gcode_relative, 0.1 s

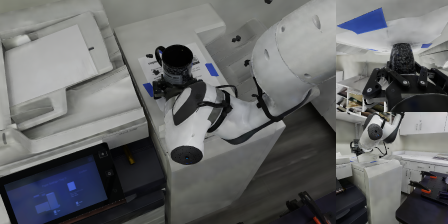R 660 70 60, 85 -37 -38, 39 92 0, 82. Camera 146 343 785, 48 -23 -85, -43 -90 0

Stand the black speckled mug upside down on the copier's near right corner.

G91 G1 X-2.9 Y-0.9 Z7.4 A-0.2 B-0.2 C-0.1 S41.4
